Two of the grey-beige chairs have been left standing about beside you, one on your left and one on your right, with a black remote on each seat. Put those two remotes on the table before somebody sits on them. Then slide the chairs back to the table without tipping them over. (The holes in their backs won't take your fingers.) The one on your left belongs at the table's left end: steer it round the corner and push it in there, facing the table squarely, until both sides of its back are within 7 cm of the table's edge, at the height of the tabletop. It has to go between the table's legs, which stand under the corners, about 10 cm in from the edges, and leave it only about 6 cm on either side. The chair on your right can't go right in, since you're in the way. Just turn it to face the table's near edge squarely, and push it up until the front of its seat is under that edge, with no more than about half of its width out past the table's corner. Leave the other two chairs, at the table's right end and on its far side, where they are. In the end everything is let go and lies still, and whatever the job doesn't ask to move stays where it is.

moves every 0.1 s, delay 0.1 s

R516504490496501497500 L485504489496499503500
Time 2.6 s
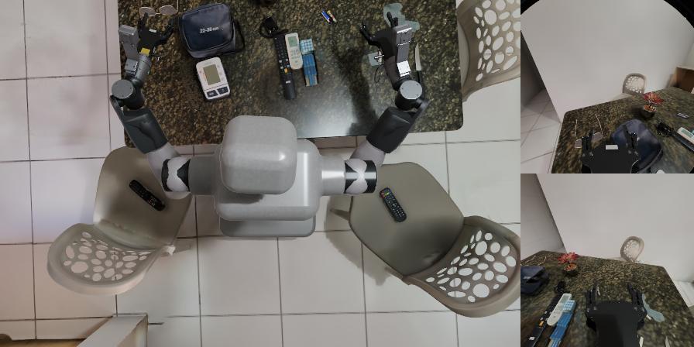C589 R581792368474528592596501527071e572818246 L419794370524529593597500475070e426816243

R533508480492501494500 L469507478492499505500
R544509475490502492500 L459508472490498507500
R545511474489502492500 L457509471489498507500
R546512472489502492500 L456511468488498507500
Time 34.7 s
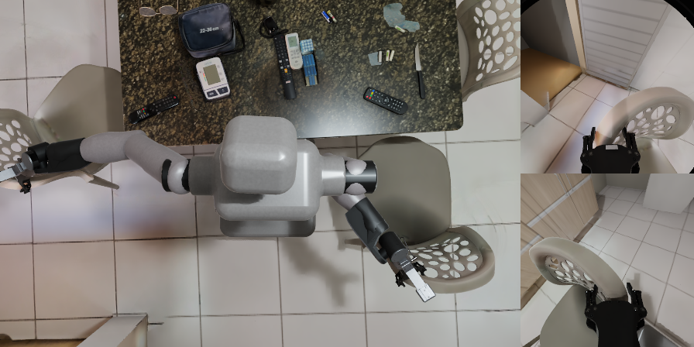C589 R629847160547570447417515446068e550819257 L274850244432567469451491586065e398796272

R510501516502500498490 L510497504500500500490
R510501515 L508498502499500500490
R509501513 L506498502
R508501512 L506498502499500500490
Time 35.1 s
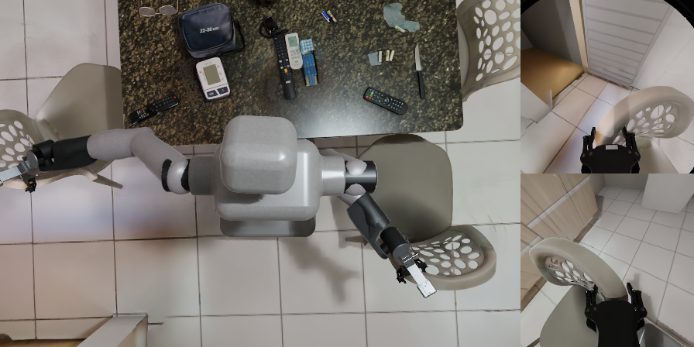C589 R630847163547570446416515447068e551819260 L278850244433567467449491586064e402798275

R509501512502499499490 L506498501
R509501513 L507499501498501500490
R508501512502500499490 L507499501
R507501510 L504499501
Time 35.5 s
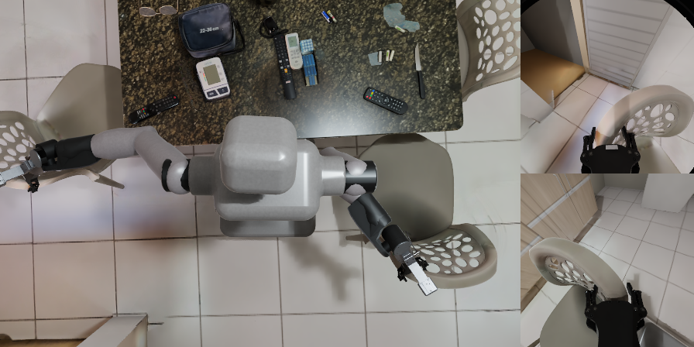C589 R630847165546570445416515448068e551819262 L281849244433566466449492586063e404800276

R507501508
R506501507502498498490
R506501507502498498490
R506501507
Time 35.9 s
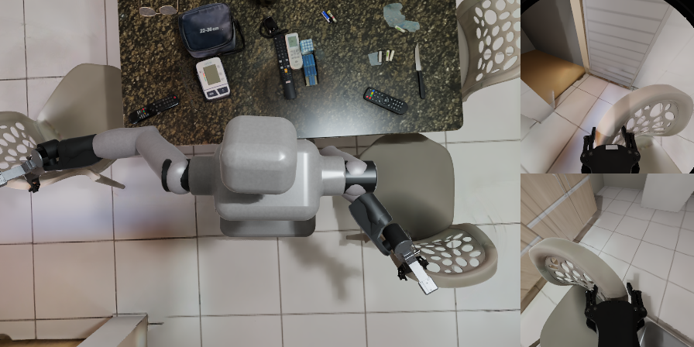C589 R631847165546570445416515448068e552818263 L282849244433566466449493586062e405801276

R506501507
R506501507
R506501507
R503497510500498499514 L504496503499501499514
R501493513498496499500 L508492506497502499509
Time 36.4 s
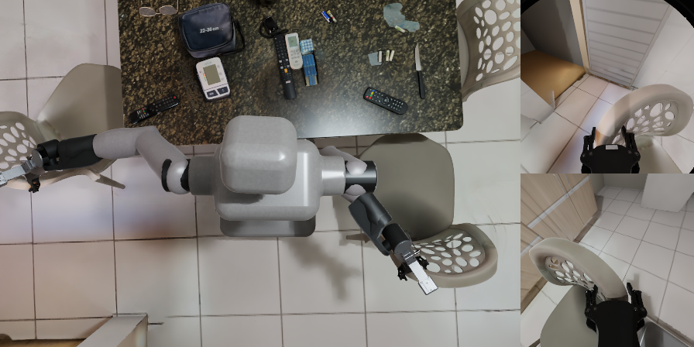C589 R630847166546570445416515448068e550818263 L282849245433566466450494587061e407801277

R497485517495494499500 L514485509495504498509
R492481518493493500500 L520483509494506496500
R492475515491493500500 L517480508494509495500
R492471510491495500500 L514481506493512495500
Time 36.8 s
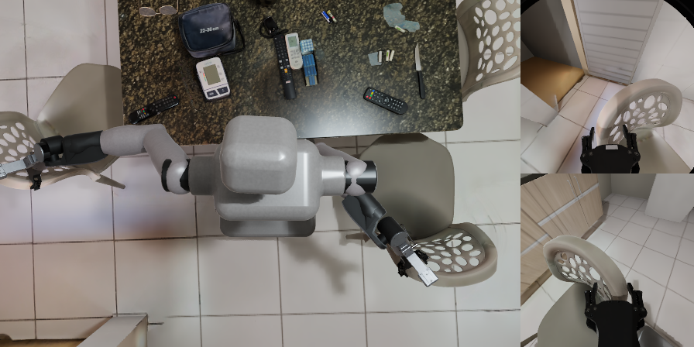C589 R628839171551564443421509439071e544817266 L289842249433568469459502591069e411804276

R499465503493498497500 L506484500493516494500
R505461495494499495500 L499488495494520491500
R508467492495500496500e517502501 L492488489494522491500
R507473493496500497500e521502503 L488486486493522492500
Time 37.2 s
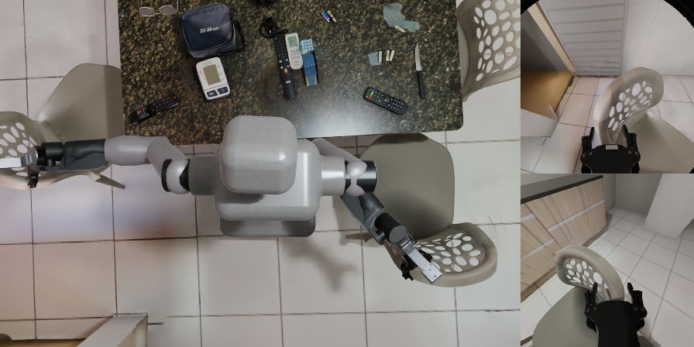C589 R629827171555557439423506436071e543816269 L290839252434573482484510598069e411807268

R504486497 L486491485493522491500
R501495498 L483495486493522490500
L482500490496523488500e468475457
Re508499508 L480500485495522489500e468469451
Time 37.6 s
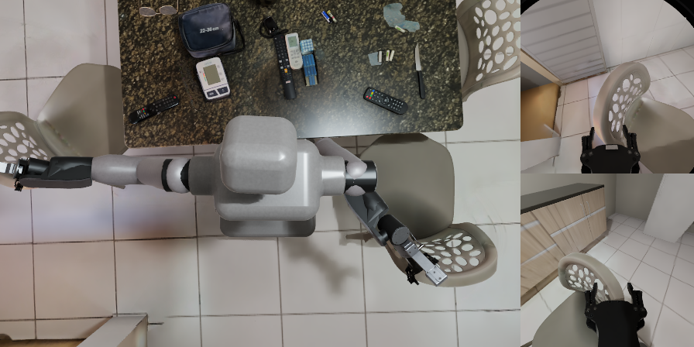C589 R630822170556555438424507436071e548817269 L285836251440580498518516597069e402804252

Re510498510 L483502484494513494500
L487506488496507497500
L493506495498503498500
L497501495
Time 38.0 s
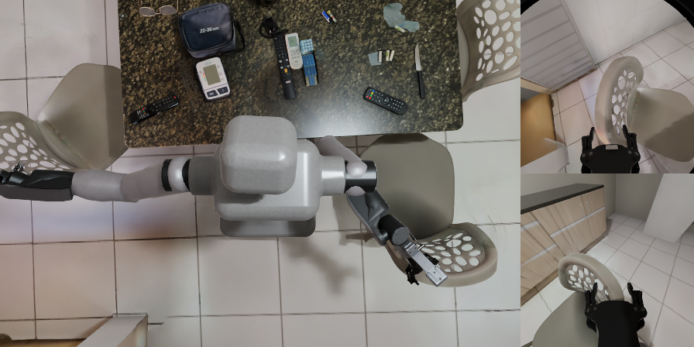C589 R630822170556555438423507436071e550816271 L279838248447585505537518591069e394796241

L498499497
L499499497
L499499497
L499499497
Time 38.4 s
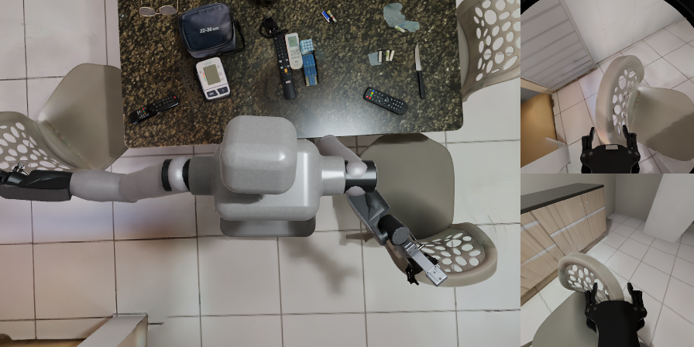C589 R630822170556555438423506436071e551816271 L278838247447585504537519591069e393795241

L499499498
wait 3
L497505499
L493510499501500501500
L490516500
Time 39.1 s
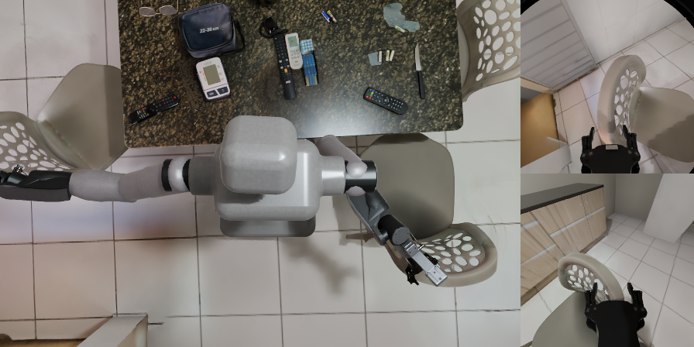C589 R630822170556555438423506436071e551816271 L277839246447585503537520591069e392794242

L489519501
L490517502
L492514502
L494510502
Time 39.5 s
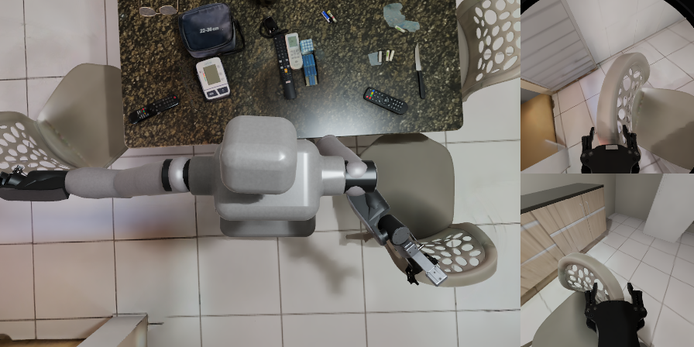C589 R630822170556555438423506436071e551816271 L273846246446584503537520591069e390792244

L496507502
L498503502501500501460
L499501502501500501460
L500501502500500500460
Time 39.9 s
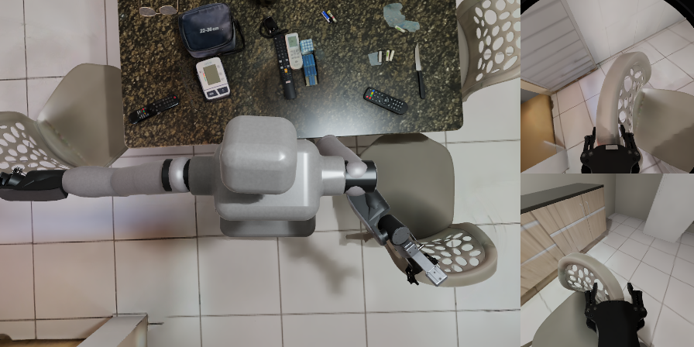C589 R630822170556555438423506436071e551816271 L271848246446584504537519591056e388790245

L500501501500500500460
L500501501500500500460
L500501501500500500460
hold
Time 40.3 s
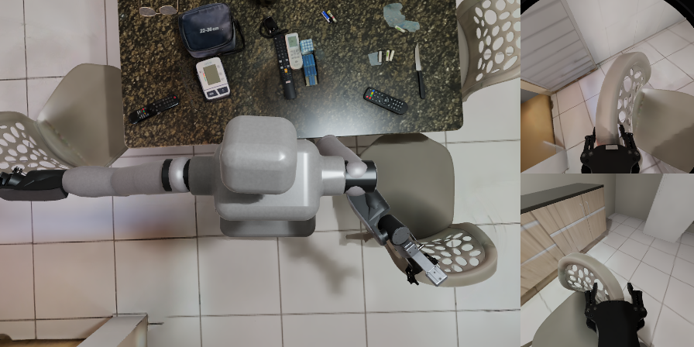C589 R630822170556555438423506436071e551816271 L271848246446584504537519591056e388790245

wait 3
L501500505500502500490
L502500508500504500490
L503499516500509500490
L504499524501513500490
L505499530501517500490
L507500531501518499490
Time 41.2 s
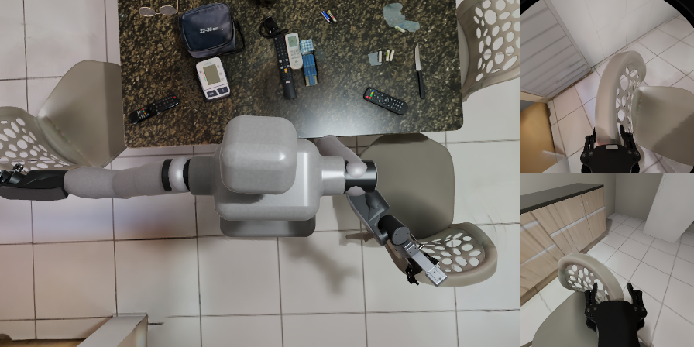C589 R630822170556555438423506436071e551816271 L272847252446584511548520586055e389791244

L509501531500519499490
L509502531500519499460
L509501532499519499460
L509501531499519499460
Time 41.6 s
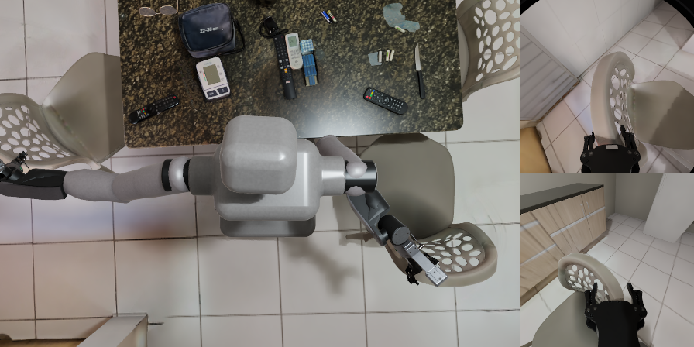C589 R630822170556555438423506436071e551816271 L275845264450583525567519571060e389790241

L509502531499518499460
L509502530499517499460
L510503531499514499460
L510503532499510499460
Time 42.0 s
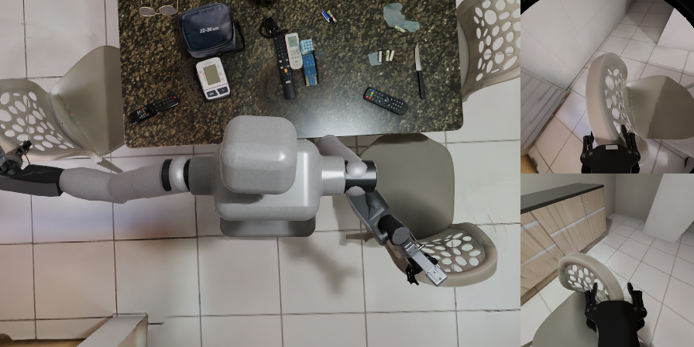C589 R630822170556555438423506436071e551816271 L277845276457583535582519555064e387788242

L511503534499508499460
L512503536500508499460
L512504536500508499490
L513505536500508499490
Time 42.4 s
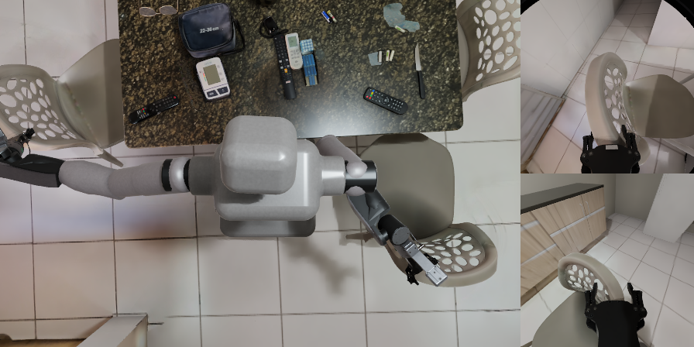C589 R630822170556555438423506436071e551816271 L280844288460583538586520546065e386788245

L513505536500508499490
L514505536500507499490
L514506536500507498490
L515506536500507498490e499499509
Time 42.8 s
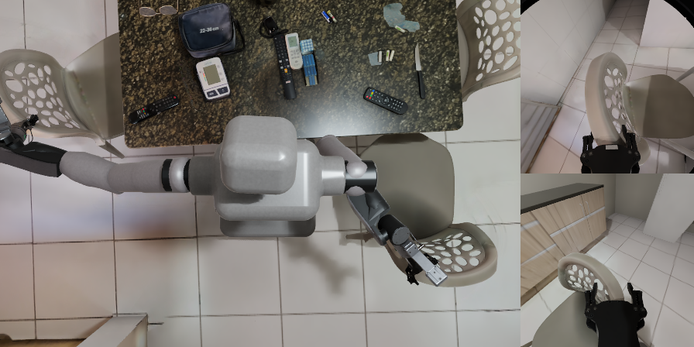C589 R630822170556555438423506436071e551816271 L283844301463583541590520539065e386788250

L516506536500507498490
L515506533499507499490
L515505532499506499490
L516504533500506499490
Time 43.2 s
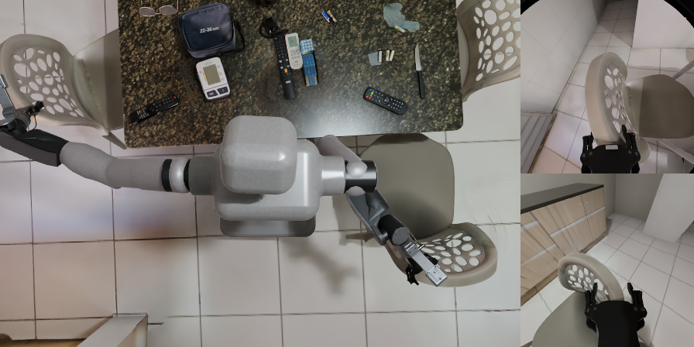C589 R630822170556555438423506436071e551816271 L288844315467583544593520532065e386787254

L517505533500506499490
L518506534500506498490
L520507532500505498490
L500500500500500500490
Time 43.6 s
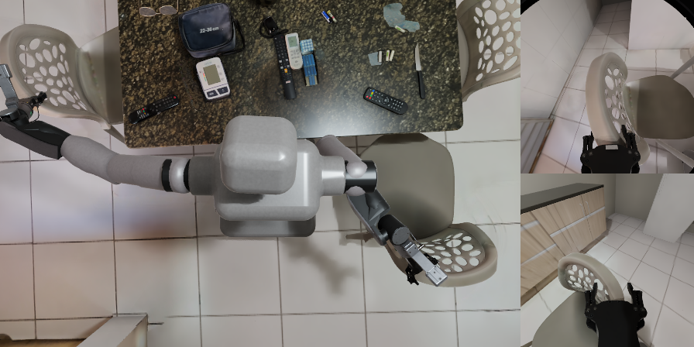C589 R630822170556555438423506436071e551816271 L290844321468583544593520530065e386787257

L500500500500500500490
L495504488496497501460
L498495504499501502460
L499495505500502501460
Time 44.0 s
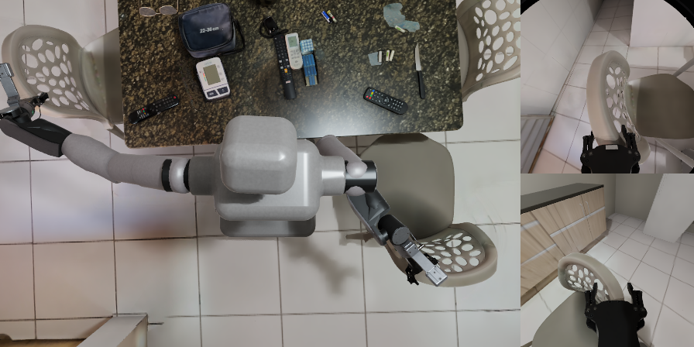C589 R630822170556555438423506436071e551816271 L291846320468584543593520531065e387787258

L498495504
L499495504
L499495504
L499495504
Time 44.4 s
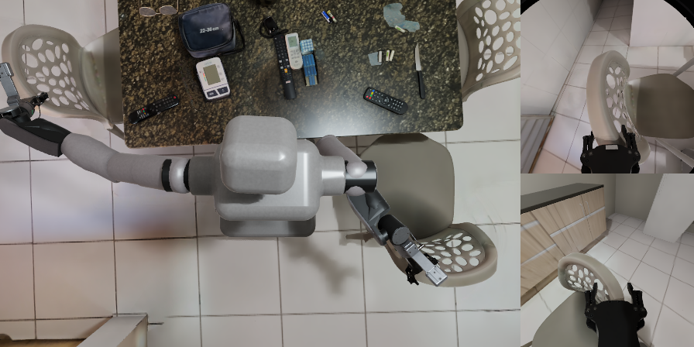C589 R630822170556555438423506436071e551816271 L291846320468585543593520531065e386787258

L503495504
L506496503
L512499502501502501490
L517501502500503501490
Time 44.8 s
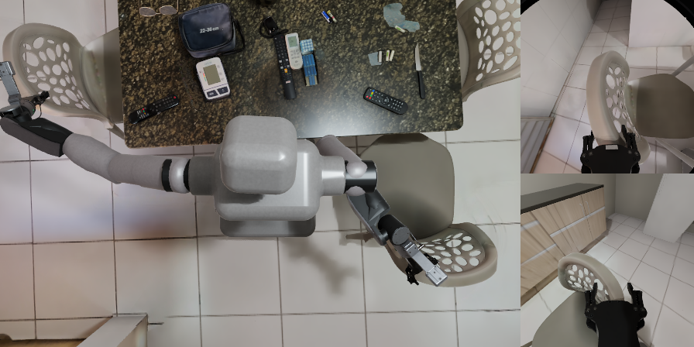C589 R630822170556555438423506436071e551816271 L293845322468584544593520529065e387789257

L524504501500503500490
L529509500499504499490
L531512499498504499490
L532515499498503498490
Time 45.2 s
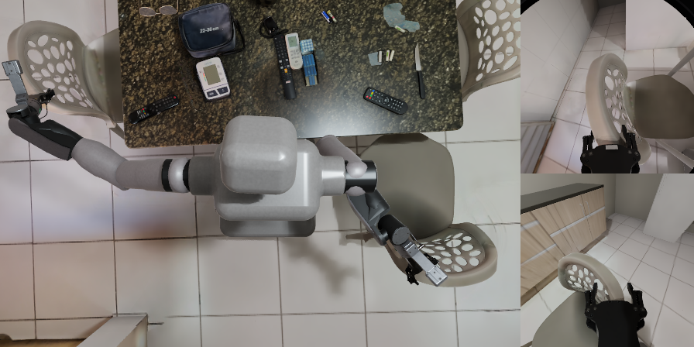C589 R630822170556555438423506436071e551816271 L299842323467582546594523526066e392794252

L532516499498502497490
L531516500498502497490
L530514502499502497490
L529513502499502497490e510508486
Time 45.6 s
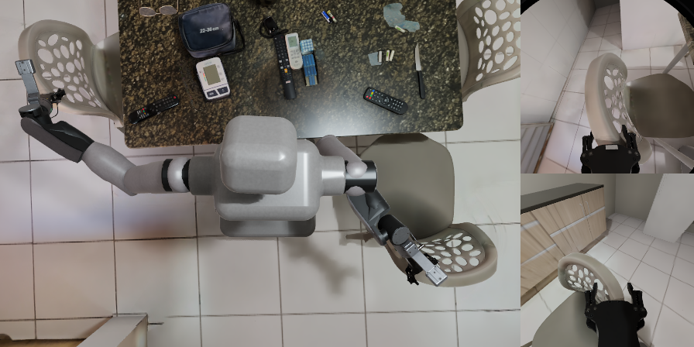C589 R630822170556555438423506436071e551816271 L309842324468582546594524524067e397800247

L528512503499502497490e508506486
L527511503498502497490
L526511504499502498490
L526512505499502498490
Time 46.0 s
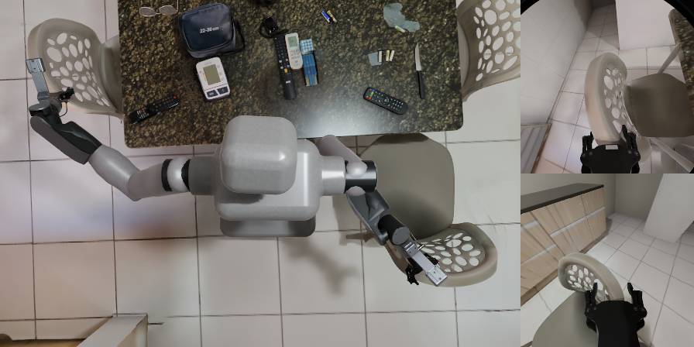C589 R630822170556555438423506436071e551816271 L316842325468582547595523523067e399801244

L527513506499502497490
L528514506498502496490
L528514508499502496490
L528514509499503496490
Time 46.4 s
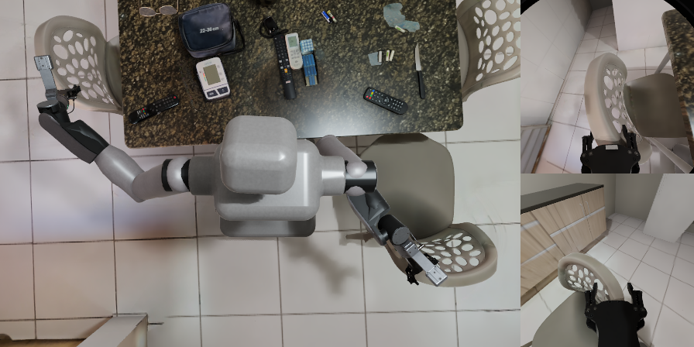C589 R630822170556555438423506436071e551816271 L323842328468582547595524522068e402804243

L527513510499502497490
L527512511499502497490
L525511513499501497490
L524510514499501497490
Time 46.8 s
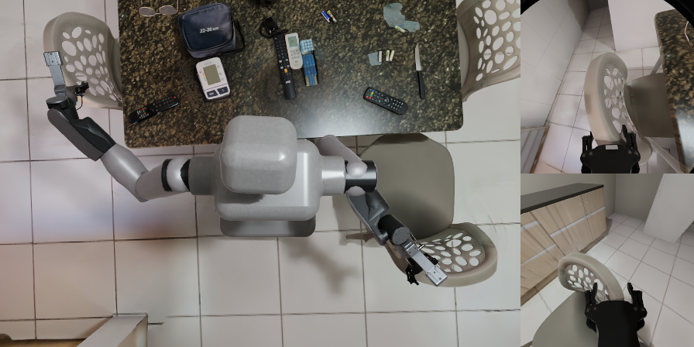C589 R630822170556555438423506436071e551816271 L329843331469583547595524521068e405806243

L522509516500500497490
L521508516
L519507518500499497490
L518507519500498498490
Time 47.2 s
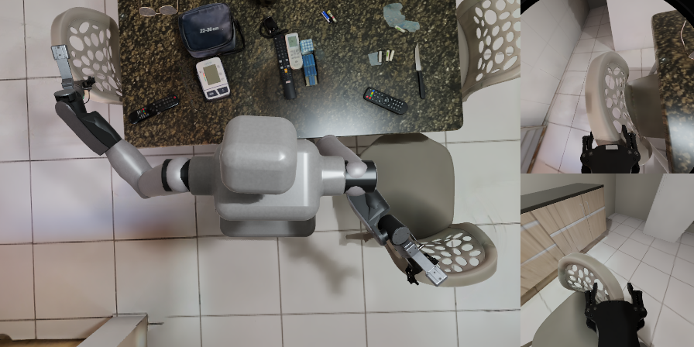C589 R630822170556555438423506436071e551816271 L334844336469583546595523523066e406807246

L518507520500500498490
L518507520500502497490
L519508517500506497490
L520509514500508497490e505503505
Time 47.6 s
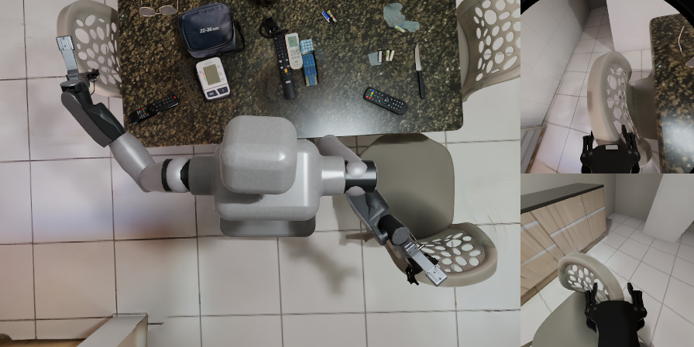C589 R630822170556555438423506436071e551816271 L338844343469583547595523522065e408808250

L523509507499507498490e510506502
L525510502499503498490
L526510499
L525511497
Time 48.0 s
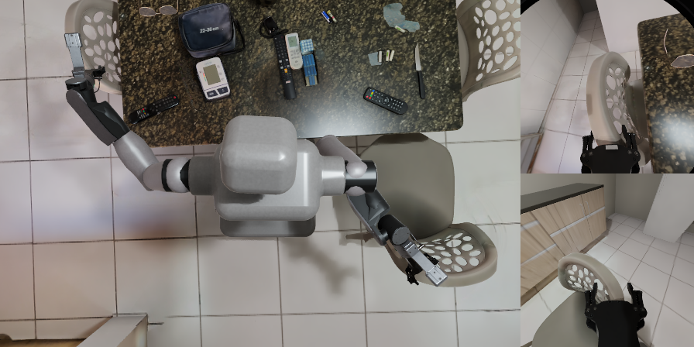C589 R630822170556555438423506436071e551816271 L344843345471582548596524517066e410810251

L520512498499500497490
L517513502499502497490
L516511506499505497490
L514510506499505497490
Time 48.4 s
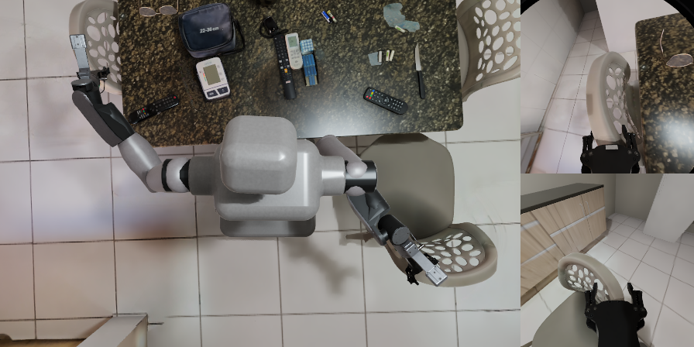C589 R630822170556555438423506436071e551816271 L346844344471582548596524518066e412811250

L512510507499504497490e505503507
L510508508499502497490e505503510
L507507510500501497490
L506507509
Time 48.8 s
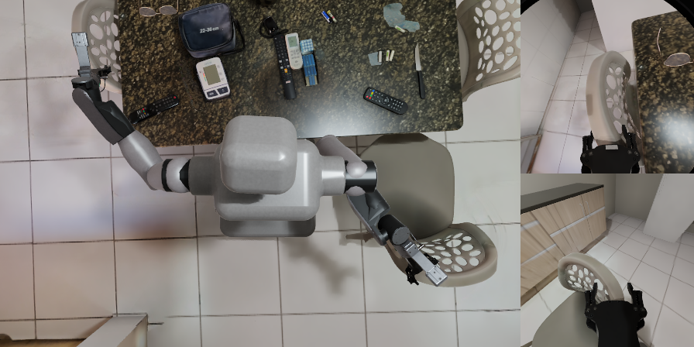C589 R630822170556555438423506436071e551816271 L347845346473583548596523515066e413811252

L505505508
L505504505
L506504503
L506504503
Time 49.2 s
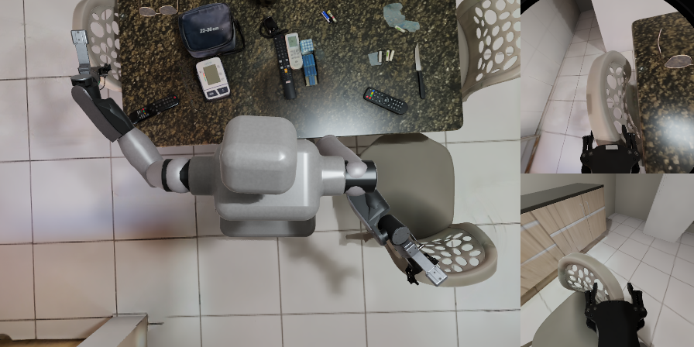C589 R630822170556555438423506436071e551816271 L347846348473583548596522515065e412811254

L506504503
L506504503
L506504502
L506504502
L506504502
L506504503
L506504504
L506504506500502499490
L506505507500503499490
L506505508500504498490
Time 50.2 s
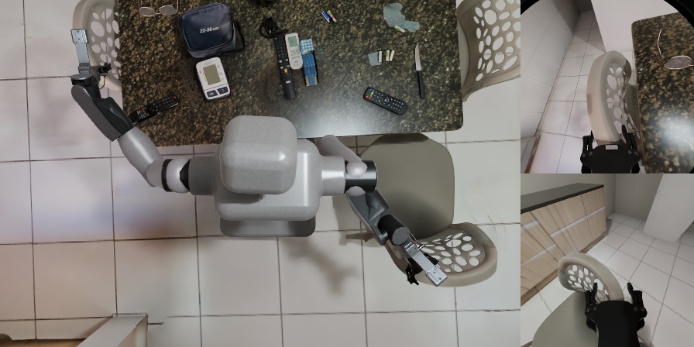C589 R630822170556555438423506436071e551816271 L347846349473583549596522514065e412810254

L506506509500504498490
L507506509500504499490
L507506509499503499490
L507507509499503499490
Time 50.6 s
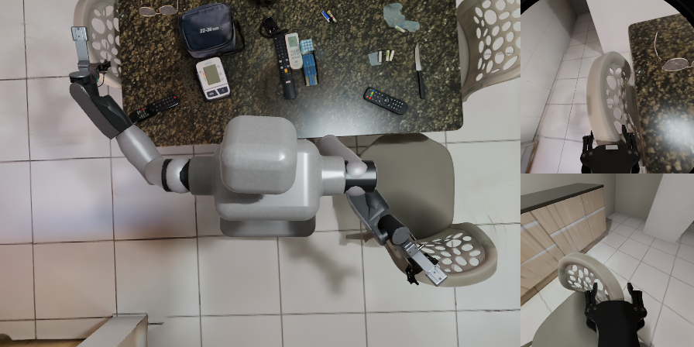C589 R630822170556555438423506436071e551816271 L347846352475583550597522511065e411810256

L507507508499504499490
L507507508499504498490
L507507508499503498490
L507507508499503499490
